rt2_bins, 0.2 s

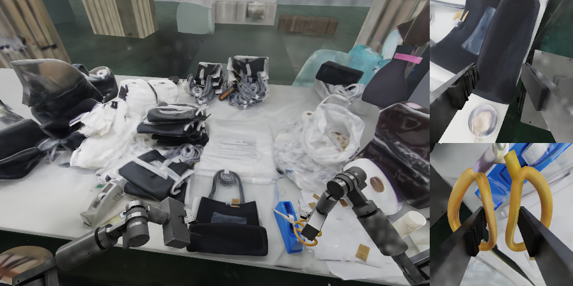R 431 -384 133, 0 0 -100, 77 -64 0, 35. L 431 74 147, 16 -57 -81, -96 -27 0, 51. Base. Camera 60 -2 966, 73 0 -68, 0 -100 0

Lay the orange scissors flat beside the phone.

0 135 162 126 128 127 181 191 129 94 138 134 129 127 122 128 128 128
